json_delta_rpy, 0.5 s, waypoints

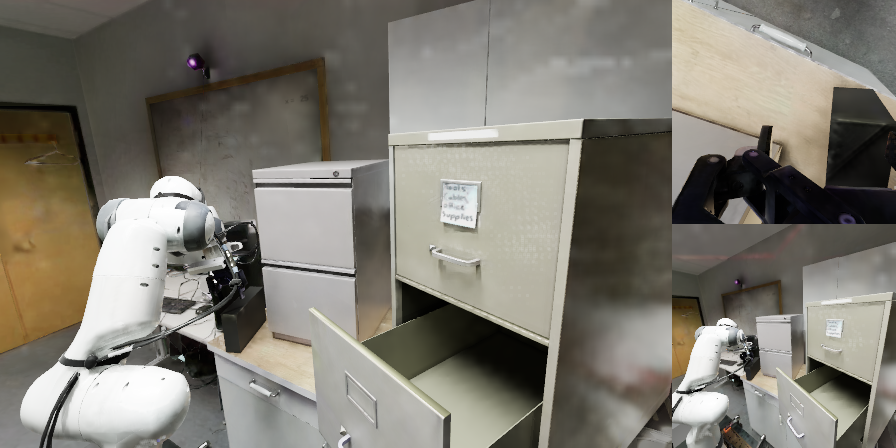R 545 382 226, 7 -20 -98, -33 92 -21, 84. Camera -171 -572 756, 81 54 -23, 55 -83 -5

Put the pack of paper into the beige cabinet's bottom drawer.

{"arm": {"position": {"x": 27.7, "y": 50.3, "z": -5.9}, "rotation": {"roll": 8.8, "pitch": 3.3, "yaw": 1.8}}}
